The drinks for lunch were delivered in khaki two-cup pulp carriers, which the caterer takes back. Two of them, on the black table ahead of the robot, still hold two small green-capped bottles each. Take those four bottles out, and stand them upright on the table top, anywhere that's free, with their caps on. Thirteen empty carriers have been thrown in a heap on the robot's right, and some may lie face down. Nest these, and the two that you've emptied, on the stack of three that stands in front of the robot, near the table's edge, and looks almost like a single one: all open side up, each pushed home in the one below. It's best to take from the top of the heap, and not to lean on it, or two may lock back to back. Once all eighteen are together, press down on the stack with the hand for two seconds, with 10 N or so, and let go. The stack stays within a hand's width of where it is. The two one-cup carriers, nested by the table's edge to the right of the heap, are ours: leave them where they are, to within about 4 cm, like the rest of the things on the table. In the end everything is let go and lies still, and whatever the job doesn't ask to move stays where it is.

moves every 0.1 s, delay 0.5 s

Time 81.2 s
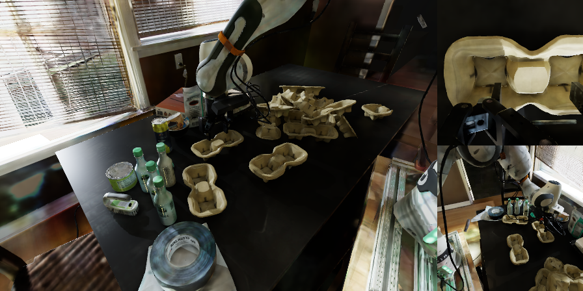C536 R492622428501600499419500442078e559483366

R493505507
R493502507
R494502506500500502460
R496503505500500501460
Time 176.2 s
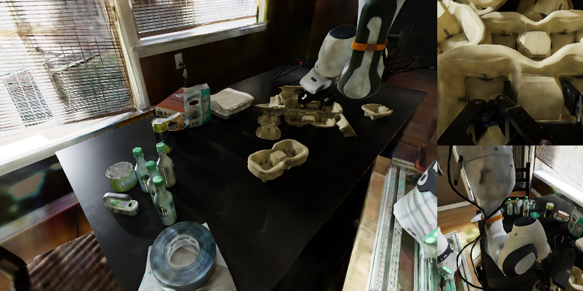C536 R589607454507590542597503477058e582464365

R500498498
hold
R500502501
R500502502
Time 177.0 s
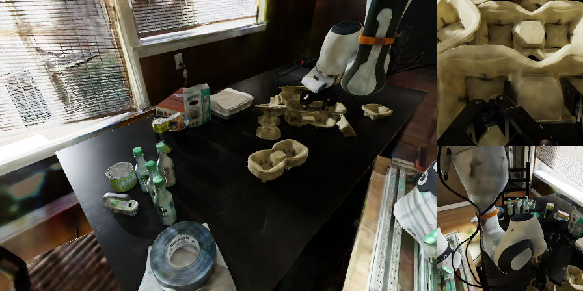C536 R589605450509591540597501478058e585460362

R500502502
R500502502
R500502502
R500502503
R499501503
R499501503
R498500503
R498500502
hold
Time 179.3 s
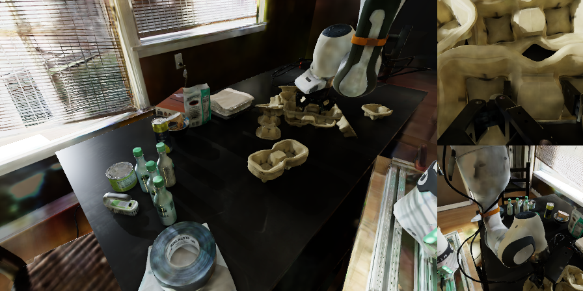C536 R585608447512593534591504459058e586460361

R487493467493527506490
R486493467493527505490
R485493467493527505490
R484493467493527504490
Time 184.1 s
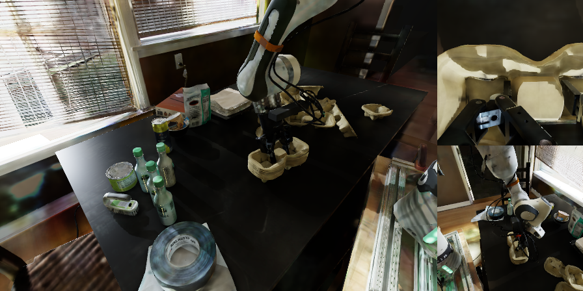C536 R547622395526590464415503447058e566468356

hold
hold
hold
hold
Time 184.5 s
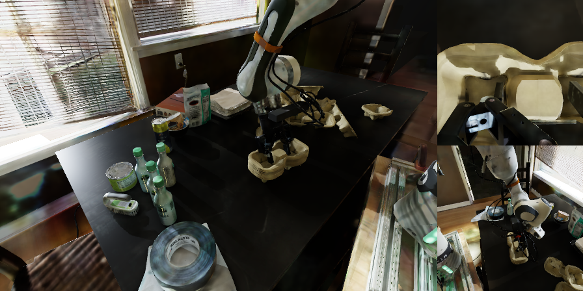C536 R546623394524590463415501447074e566468356

hold
hold
hold
hold
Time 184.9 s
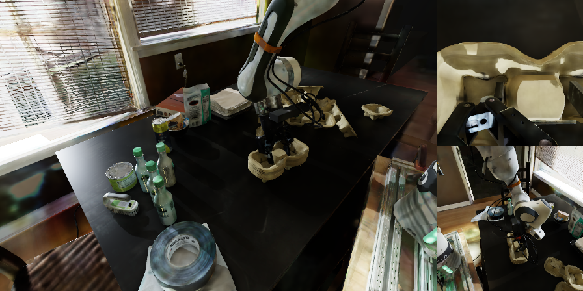C536 R546624395523590463415500447074e566469357

R498489504
R496479508
R494462516500497501500
R496446521500494501500
R504436528500486504500
R512433532499480506500
R521434534499476507500
R526436536499474506500
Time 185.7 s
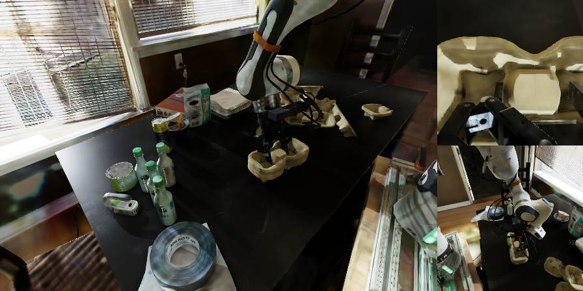C536 R544622396522591463415499447074e567468356

R529441538499473506500
R529444540500472506500
R528454539500474505500
R528462537500476503500
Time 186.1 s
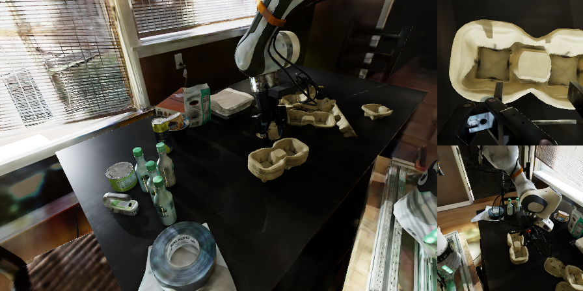C536 R542605407520592467425493434074e574462354

R525471533499479502500
R525477534499479501500
R525480537499478501500
R523484532500480500500
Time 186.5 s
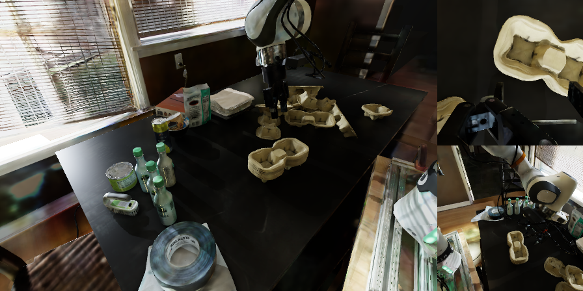C536 R549589420518595473446487417074e583457352

R524488535500480500500
R525492538500479499500
R523494538500481499500
R524497542500481499500
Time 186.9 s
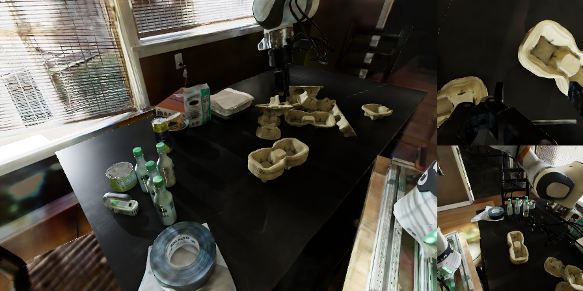C536 R554581431517596478465485408074e587455353

R525500545500480499500
R525501546500480498500
R525502548501480498500
R524502550501479498500
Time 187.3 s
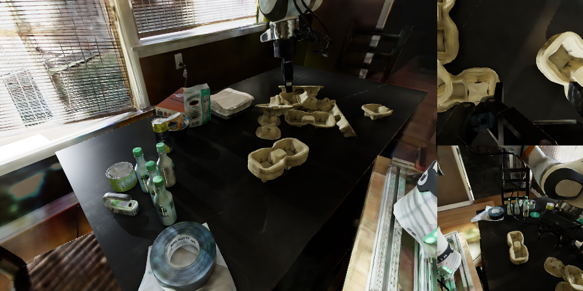C536 R559578441517597482484484403074e588456355

R523503549501480499500
R523503551501480499500
R522503552502479499500
R520503550502480499500
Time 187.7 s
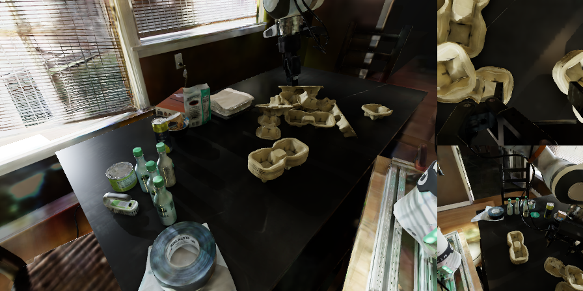C536 R564577451516597484500484401074e587458359

R519504550501480499500
R519504551501479499500
R518505550501480499500
R518506550501480499500
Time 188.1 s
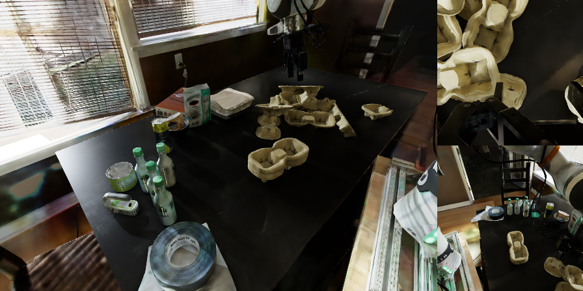C536 R572577465517598489522485404074e587463366

R518508551501480499500
R517509549501480499500
R517511550502480499500
R517513551502479499500
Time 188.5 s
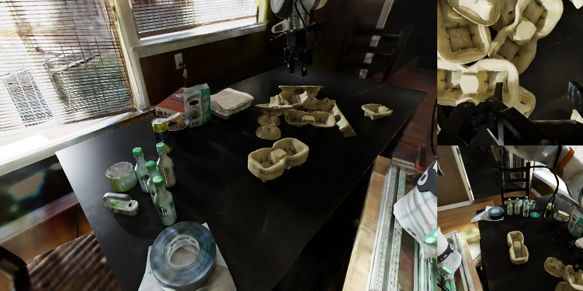C536 R578577478517598493540487410074e587467373

R515513548502481499500
R515516549501480499500
R515517550501480499500
R514518548501480499500
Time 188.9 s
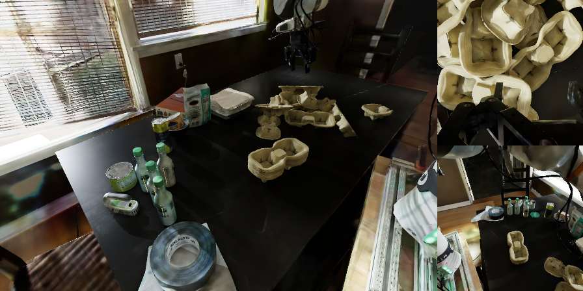C536 R583578489517598497555488418074e589473379

R514519546502481498500
R512519542502483498500
R510517538502485498500e512541524
R507515534501487498500
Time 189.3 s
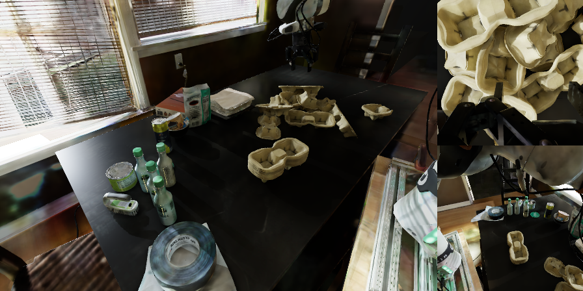C536 R589582502516599501572489432074e591481387

R506512529501489497500
R506510524501491497500
R505508519500492497500
R504507515500493497500
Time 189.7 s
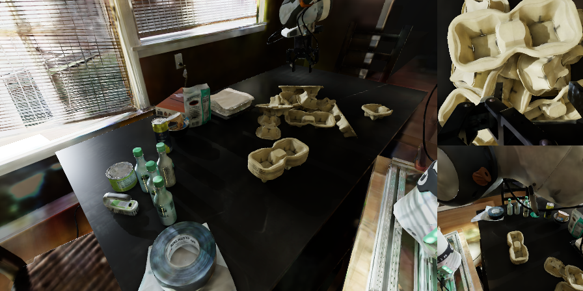C536 R594587513515599505583490444074e594490393

R504506512500494496500
R505506511499494496500
R504505510499495496500
R504505509499495497500
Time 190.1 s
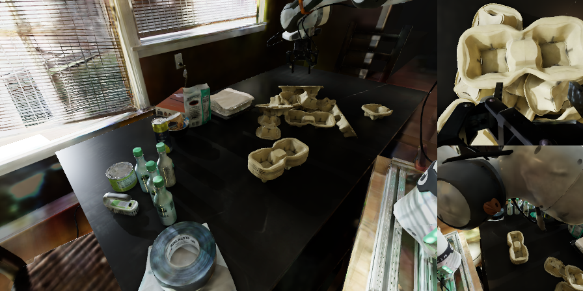C536 R595590520514599508587492452074e597498397

R503504507499496497500
R503503504499497497500
R502502502499498497500
R501502501499498497500
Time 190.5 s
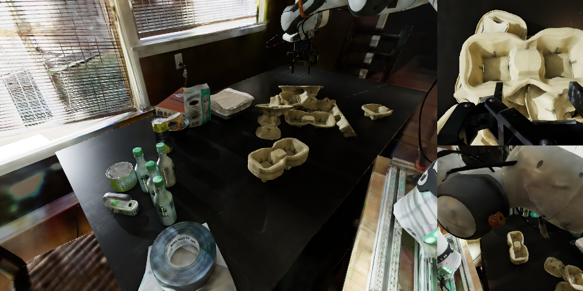C536 R596591523514599509589492456074e598502399

R500501500499499497500
R500501500499499497500
R500501500499499497500
hold
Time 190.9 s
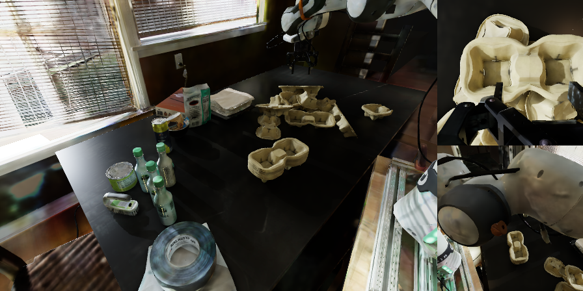C536 R597592524514599510590492458074e599504400

hold
hold
hold
hold
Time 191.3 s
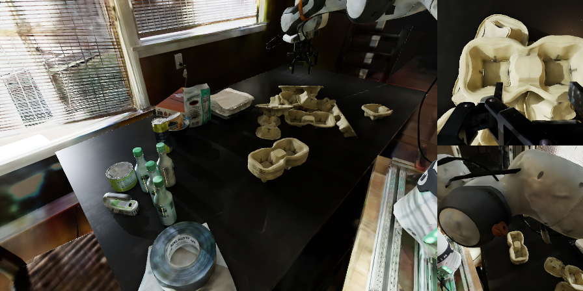C536 R597592524515598510591490459074e599505400

hold
hold
R502509500
R503518501501500499500
